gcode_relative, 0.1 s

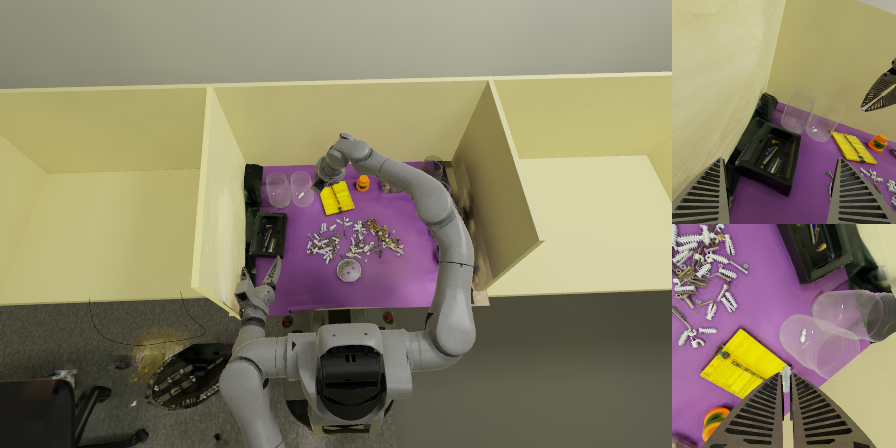R 662 50 175, 30 19 -93, 51 80 33, 8. L 348 265 157, 92 1 -39, 14 -94 30, 119. Camera -121 33 1352, 46 -2 -89, -4 -100 0

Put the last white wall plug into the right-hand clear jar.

T1 G91 G1 X4.9 Y16.2 Z4.2 A0.9 B-0.7 C-1.7 S2.5
